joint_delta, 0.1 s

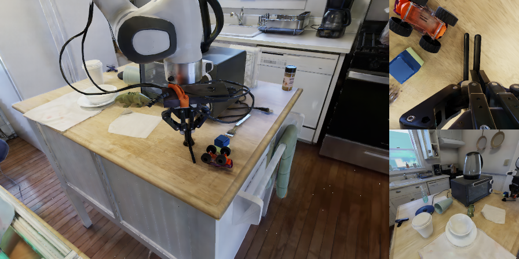R joints -7 14 -22 -136 9 149 -79, 433 -258 58, 0 0 -100, -67 74 0, 7. Camera 14 -551 417, 70 45 -55, 52 -85 -3

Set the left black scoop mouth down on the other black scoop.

R493510506512505498496493
